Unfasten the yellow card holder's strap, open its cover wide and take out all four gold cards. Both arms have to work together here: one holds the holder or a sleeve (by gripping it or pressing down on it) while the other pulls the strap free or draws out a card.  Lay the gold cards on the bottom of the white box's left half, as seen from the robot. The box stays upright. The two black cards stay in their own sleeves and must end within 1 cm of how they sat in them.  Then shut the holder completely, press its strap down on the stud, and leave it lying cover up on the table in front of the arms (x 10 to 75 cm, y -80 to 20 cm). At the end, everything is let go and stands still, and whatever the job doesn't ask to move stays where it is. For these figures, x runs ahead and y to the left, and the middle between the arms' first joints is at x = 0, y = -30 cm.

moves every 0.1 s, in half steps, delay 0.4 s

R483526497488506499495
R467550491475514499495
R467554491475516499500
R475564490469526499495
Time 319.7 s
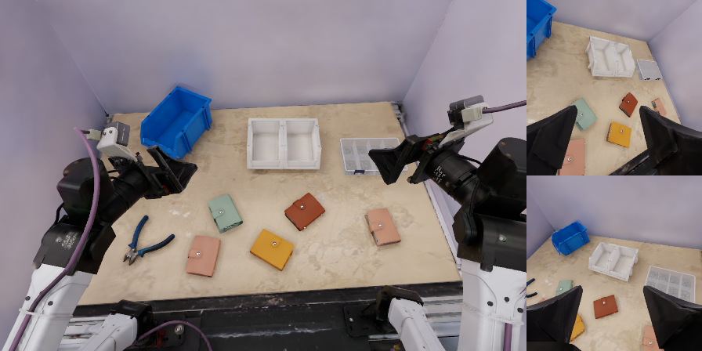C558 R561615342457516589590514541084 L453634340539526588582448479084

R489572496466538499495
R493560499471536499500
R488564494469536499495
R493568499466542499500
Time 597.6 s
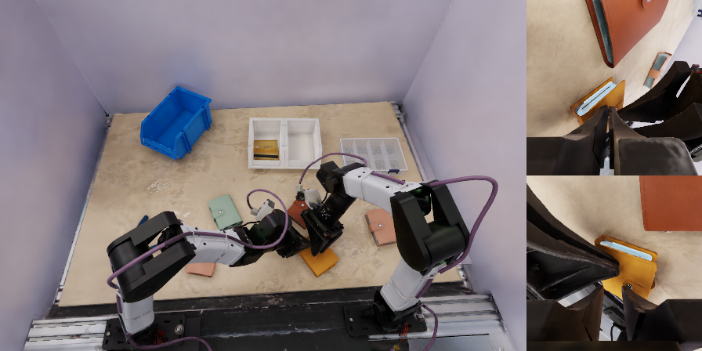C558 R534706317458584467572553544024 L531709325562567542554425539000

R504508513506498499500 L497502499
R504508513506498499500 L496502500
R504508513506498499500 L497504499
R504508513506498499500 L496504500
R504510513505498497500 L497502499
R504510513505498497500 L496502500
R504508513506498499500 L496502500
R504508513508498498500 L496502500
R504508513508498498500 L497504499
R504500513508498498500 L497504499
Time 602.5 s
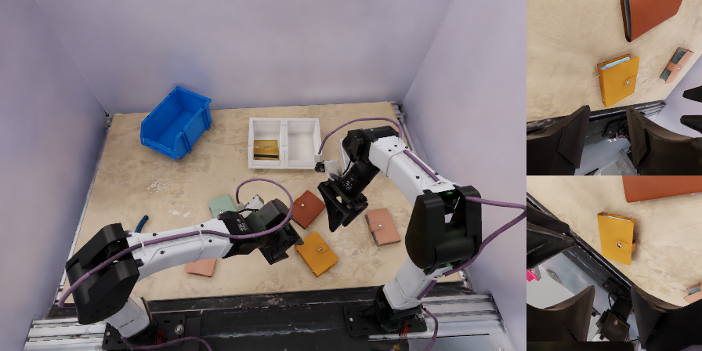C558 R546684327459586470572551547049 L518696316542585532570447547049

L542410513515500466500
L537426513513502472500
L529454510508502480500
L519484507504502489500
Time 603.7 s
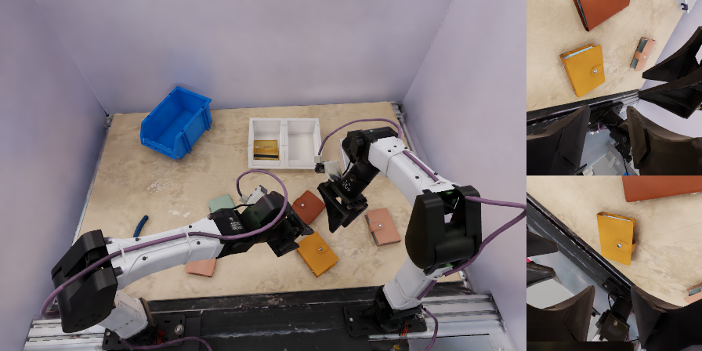C558 R546685327459586470572551547049 L524682319555574539561433543049

L495514498
L495514498
L495510498
L497506499
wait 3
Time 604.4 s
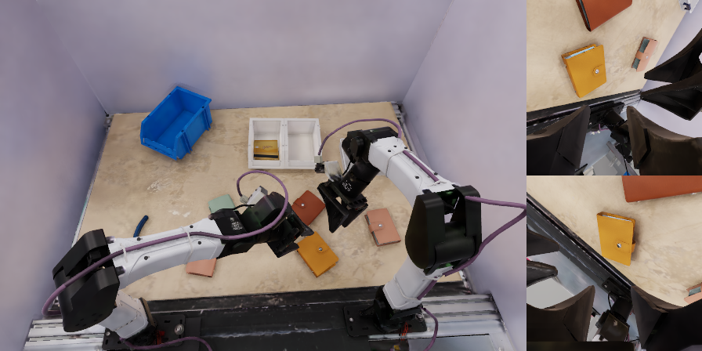C558 R546685327459586470572551547049 L524683318554575538561434543049

hold
hold
hold
hold
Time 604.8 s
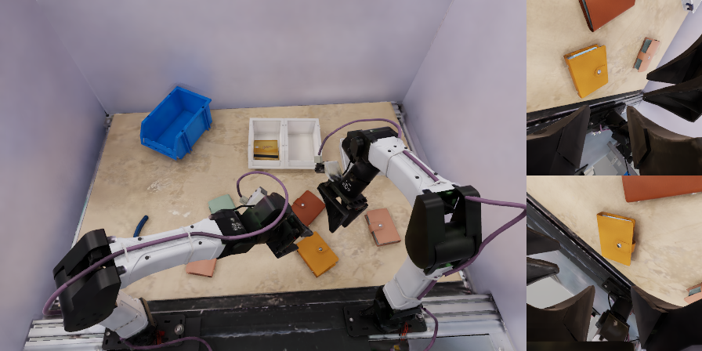C558 R546685327459586470572551547049 L524684318554575538562434543049

hold
hold
hold
hold
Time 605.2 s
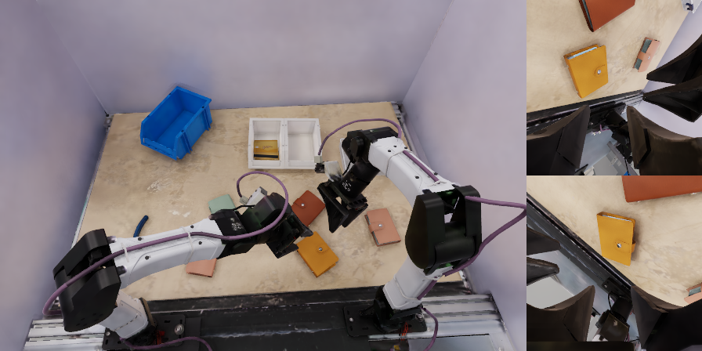C558 R546685327459586470572551547049 L524684318554575538562434543049

hold
hold
hold
hold
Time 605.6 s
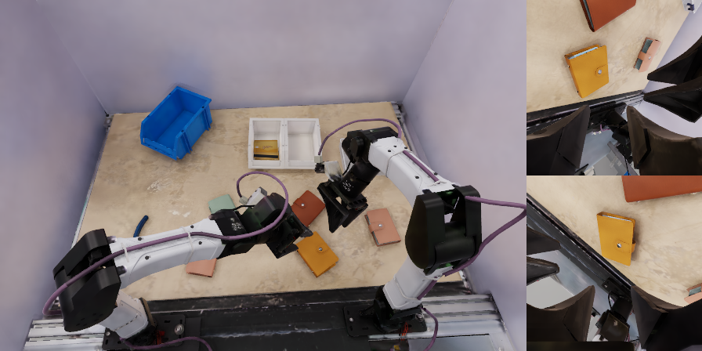C558 R546685327459586470573551546049 L523684318553576538562435544049

done
